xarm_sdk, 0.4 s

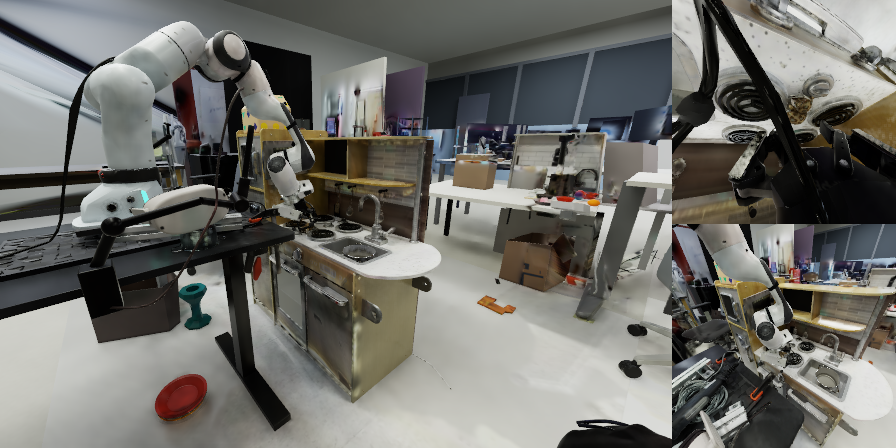R 593 45 60, 53 30 -79, -40 91 8, 68. Camera -49 -955 404, 60 74 -29, 78 -63 0
arm.set_servo_cartesian([592.7, 45.3, 59.6, 174.1, 37.3, -160.2])
arm.set_gripper_position(655)

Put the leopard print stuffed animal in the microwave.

arm.set_servo_cartesian([602.1, 50.0, 40.2, 175.5, 37.9, -158.5])
arm.set_gripper_position(648)
